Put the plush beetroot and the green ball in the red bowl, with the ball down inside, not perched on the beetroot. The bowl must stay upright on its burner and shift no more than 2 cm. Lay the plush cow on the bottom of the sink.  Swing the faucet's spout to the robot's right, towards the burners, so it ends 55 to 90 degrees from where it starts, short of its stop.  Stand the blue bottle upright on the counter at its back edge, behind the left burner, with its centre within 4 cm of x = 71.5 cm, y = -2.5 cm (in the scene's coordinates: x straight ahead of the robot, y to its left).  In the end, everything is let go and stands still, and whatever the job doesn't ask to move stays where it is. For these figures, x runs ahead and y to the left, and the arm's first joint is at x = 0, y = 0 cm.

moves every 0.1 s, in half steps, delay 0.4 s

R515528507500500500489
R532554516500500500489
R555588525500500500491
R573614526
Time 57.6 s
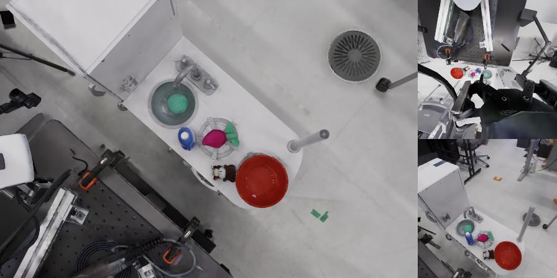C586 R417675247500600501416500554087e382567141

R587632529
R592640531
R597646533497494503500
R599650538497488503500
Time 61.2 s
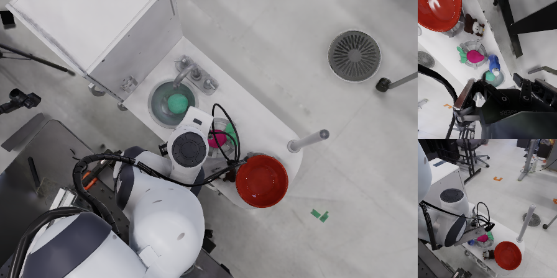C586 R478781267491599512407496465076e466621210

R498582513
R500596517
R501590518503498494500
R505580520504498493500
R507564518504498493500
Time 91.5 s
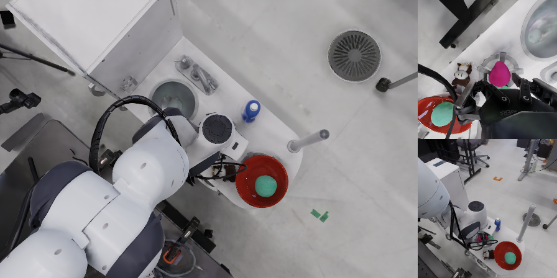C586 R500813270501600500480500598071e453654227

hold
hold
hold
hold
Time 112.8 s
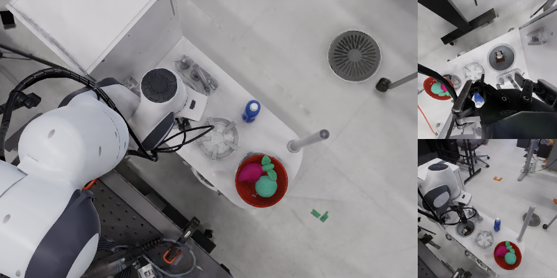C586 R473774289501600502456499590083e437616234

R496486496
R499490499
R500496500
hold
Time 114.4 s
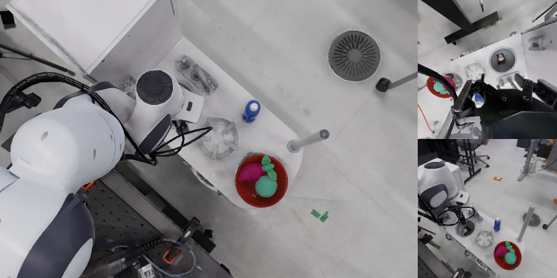C586 R471772286502600500452500588083e436613233

R501504504
R501504504
R501502504
R503502506
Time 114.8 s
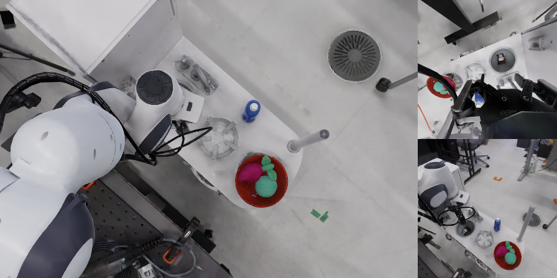C586 R471773286502600500452500588083e436613233

R503500506
R503500506
done
